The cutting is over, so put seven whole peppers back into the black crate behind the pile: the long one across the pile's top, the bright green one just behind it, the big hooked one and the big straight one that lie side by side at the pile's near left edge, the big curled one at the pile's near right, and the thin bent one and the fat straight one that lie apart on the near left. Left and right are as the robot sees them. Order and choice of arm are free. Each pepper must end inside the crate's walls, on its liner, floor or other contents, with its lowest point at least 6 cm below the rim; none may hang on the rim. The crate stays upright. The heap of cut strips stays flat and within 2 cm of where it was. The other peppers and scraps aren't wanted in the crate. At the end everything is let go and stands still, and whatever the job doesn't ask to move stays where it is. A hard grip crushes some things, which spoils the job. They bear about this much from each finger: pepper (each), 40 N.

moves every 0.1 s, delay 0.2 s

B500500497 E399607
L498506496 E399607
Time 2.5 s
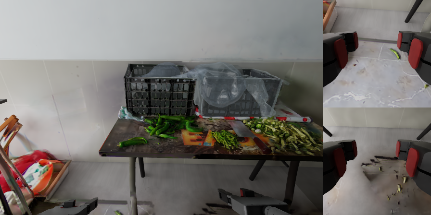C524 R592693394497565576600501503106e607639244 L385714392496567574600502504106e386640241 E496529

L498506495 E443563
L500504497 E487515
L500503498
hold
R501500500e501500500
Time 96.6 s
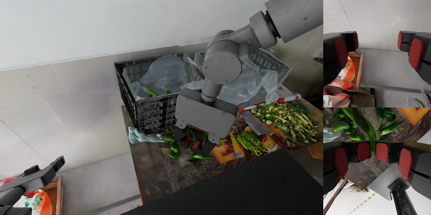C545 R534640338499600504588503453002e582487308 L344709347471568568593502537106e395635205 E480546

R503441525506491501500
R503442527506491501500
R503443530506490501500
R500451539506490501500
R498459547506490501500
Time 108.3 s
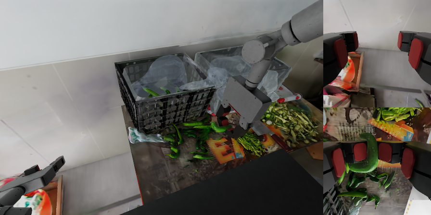C545 R583653366500600501535501406002e604496320 L344708347471568568593502537106e395635205 E480546

R482443502505482499500
R480442503506481499500
R481442503506481499500
R480442504506480499500
R479443506506479499500
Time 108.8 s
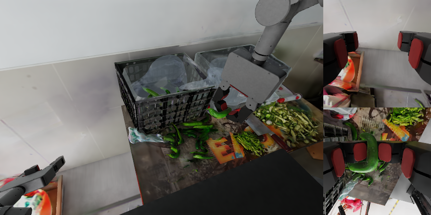C545 R574624367499600510562508422002e608486306 L344708347471568568593502537106e395635205 E480546

R474449514507478499500
R469455522507478499500
R465469532506479499500
R462481539505481499500
R462493543505483499500e469509527
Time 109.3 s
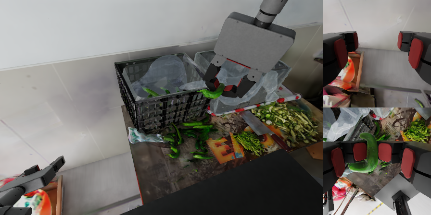C545 R558598378494597521588515454002e606484302 L344709347471568568593502537106e395635205 E480546

R464501546504484499500e467513529
R463503546504485499500
R463504547504485499500
R463508547505483499500
R464513545505482499500
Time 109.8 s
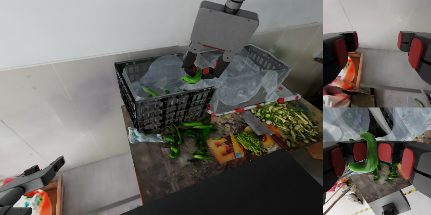C545 R539596402489596527597516483002e591492316 L344709347471568568593502537106e395635205 E480546

R473528534500489498500
R481543523496496497500
R491545510495498497500
R497540502496499498500
R499527501497500499500
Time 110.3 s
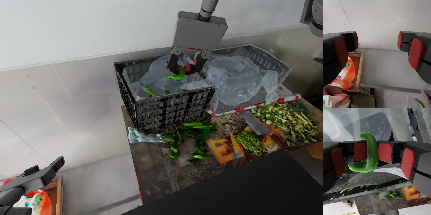C545 R527612419488596525599512500002e576507331 L344709346471568568593502537106e395635205 E480546

R500517501
R500509500
R500502500e496504501
Re495503501
hold
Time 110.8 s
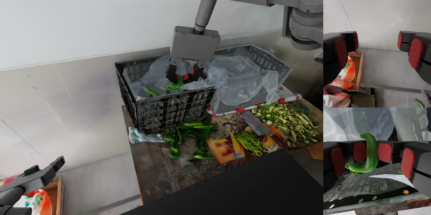C545 R527620418489597522599512500002e573513334 L344708347471568568593502537106e395635205 E480546

hold
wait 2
R500504500e499502501
R500507500e503501501
R500508500
R500509500
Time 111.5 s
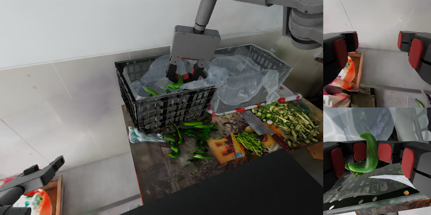C545 R527620418489597522599511500002e572513334 L344707347471568568593502537106e395635205 E480546

R500509500
R500509500
R500508501
R500508501
R500509500
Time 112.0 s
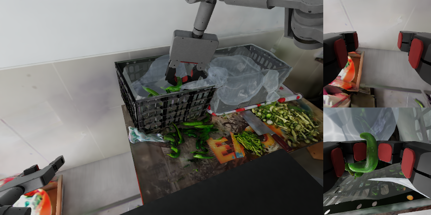C545 R526624419489597523599512501002e573513335 L344707347471568568593502537106e395635205 E480546

R500509500
R500509500
R500509500
R500506500
R500502500
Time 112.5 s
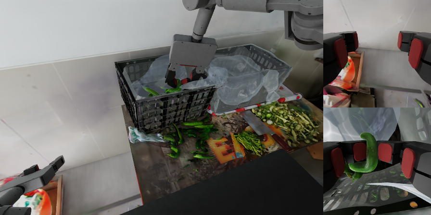C545 R526628419489597523599511501002e574514335 L344707347471568568593502537106e395635205 E480546

hold
hold
R500500500500499500540
R500500500500499500540
R500497500500500500527
